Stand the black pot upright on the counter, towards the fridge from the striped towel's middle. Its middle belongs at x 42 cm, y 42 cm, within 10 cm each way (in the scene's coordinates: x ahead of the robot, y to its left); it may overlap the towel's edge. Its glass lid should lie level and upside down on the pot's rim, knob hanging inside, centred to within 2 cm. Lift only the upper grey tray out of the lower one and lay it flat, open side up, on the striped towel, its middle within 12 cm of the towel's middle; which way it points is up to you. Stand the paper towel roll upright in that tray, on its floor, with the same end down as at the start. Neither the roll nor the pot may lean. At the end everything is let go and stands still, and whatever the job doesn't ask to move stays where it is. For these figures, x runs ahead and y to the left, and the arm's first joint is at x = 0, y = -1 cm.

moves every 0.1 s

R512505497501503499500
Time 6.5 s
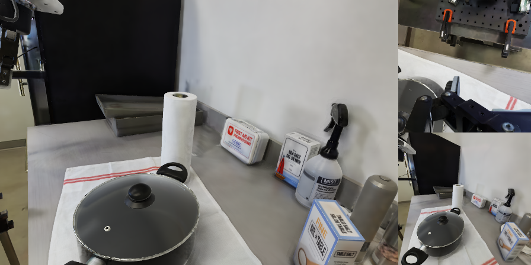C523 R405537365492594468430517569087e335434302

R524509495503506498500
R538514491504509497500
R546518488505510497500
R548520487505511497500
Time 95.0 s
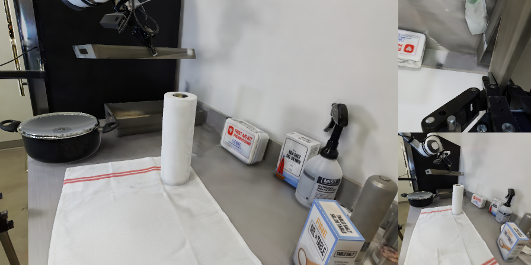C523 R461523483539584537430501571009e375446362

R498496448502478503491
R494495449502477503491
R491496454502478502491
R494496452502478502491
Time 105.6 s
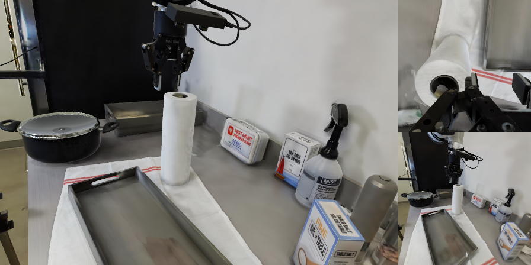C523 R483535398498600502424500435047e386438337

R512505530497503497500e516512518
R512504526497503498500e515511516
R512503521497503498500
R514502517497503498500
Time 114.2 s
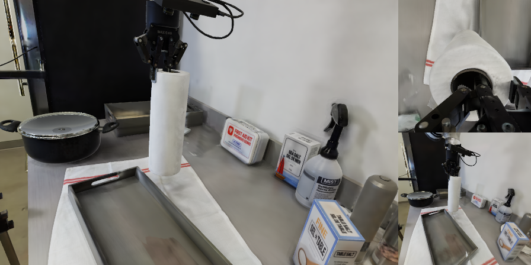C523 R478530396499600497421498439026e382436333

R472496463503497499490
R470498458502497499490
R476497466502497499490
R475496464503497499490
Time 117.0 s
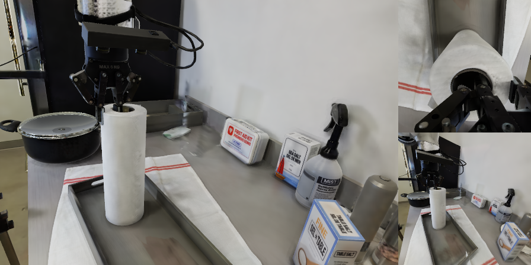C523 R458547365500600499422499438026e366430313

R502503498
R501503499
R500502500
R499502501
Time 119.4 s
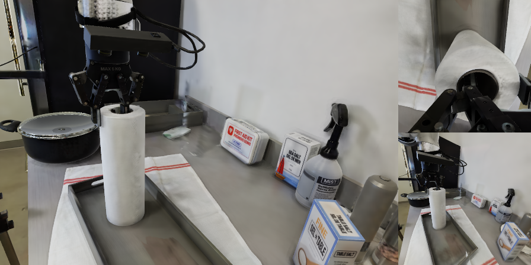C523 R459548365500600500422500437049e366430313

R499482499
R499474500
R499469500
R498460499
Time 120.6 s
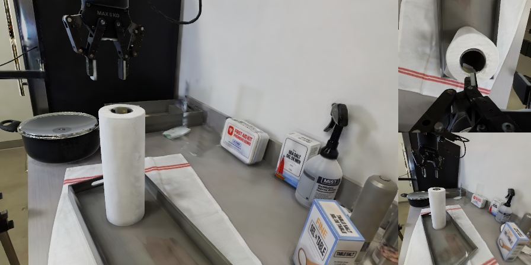C523 R459525365499600500423499437049e359430307

R499501498
R500501498
R500501498
R500501498
R500501498
R500501498
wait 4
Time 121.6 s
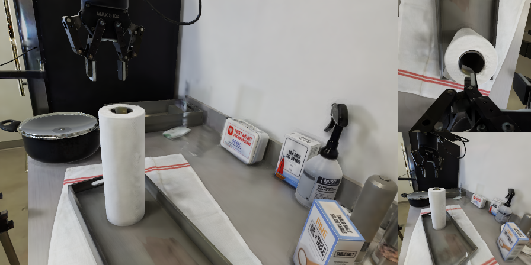C523 R459526365499600499422499437049e359430307

hold
hold
hold
hold
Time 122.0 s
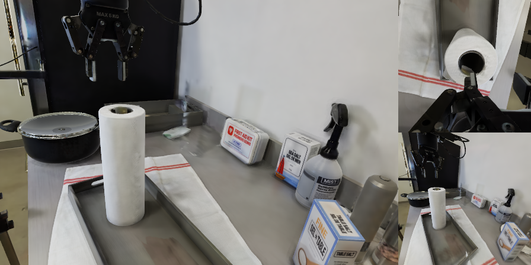C523 R459526365499600499422499437049e359430307

hold
hold
hold
hold
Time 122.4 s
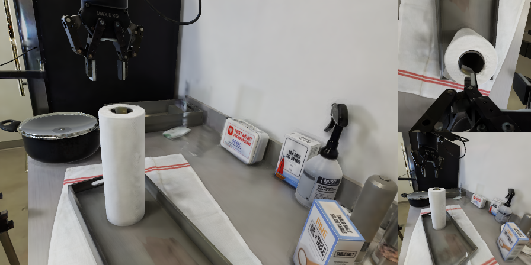C523 R459525365499600499422499437049e359430307

hold
hold
hold
hold
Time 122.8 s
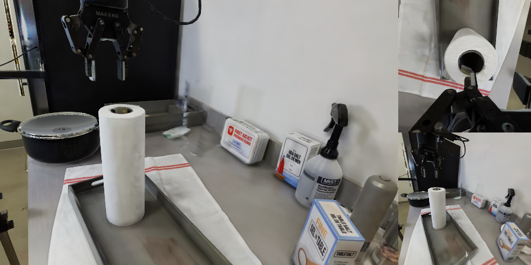C523 R459525365499600499422499437049e359430307

done
